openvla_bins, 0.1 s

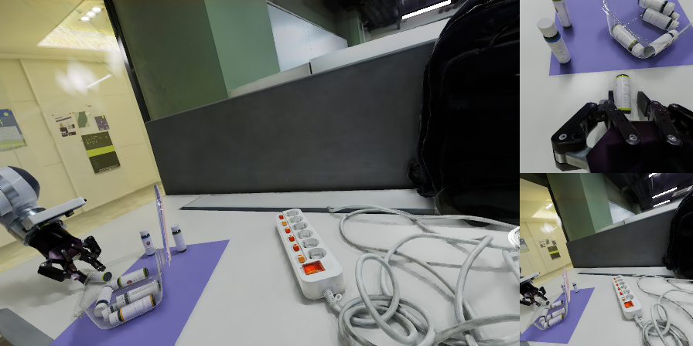R -424 257 641, 79 61 -4, -26 28 -92, 38. Camera 323, -22 -95 -23

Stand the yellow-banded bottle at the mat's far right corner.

127 129 129 124 132 115 119
